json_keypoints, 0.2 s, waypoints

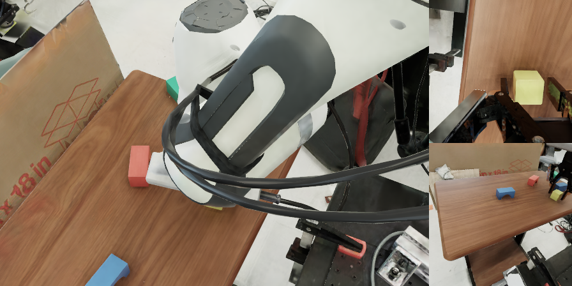R 495 -78 20, 0 0 -100, 97 23 0, 49. Camera 299 291 707, 28 -53 -80, -88 -47 0
{"arm": {"points": [495.4, -78.9, 140.2, 461.4, -86.3, 20.3, 528.6, -70.7, 20.1]}}

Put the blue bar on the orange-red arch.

{"arm": {"points": [493.9, -78.6, 151.0, 454.9, -86.9, 31.0, 532.6, -69.4, 31.0]}}
